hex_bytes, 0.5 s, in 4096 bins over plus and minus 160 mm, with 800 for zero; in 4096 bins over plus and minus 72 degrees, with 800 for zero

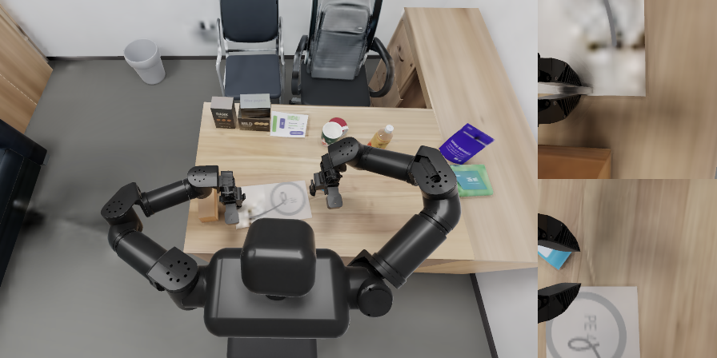R 212 1035 385, 1 100 0, -99 1 -11, 41. L -143 1095 345, 0 100 0, -99 0 -11, 9. Camera 1112, 0 92 39, 100 0 0

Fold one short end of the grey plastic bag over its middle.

80080080080080080092F7F85A942E7FE8017FFFFF
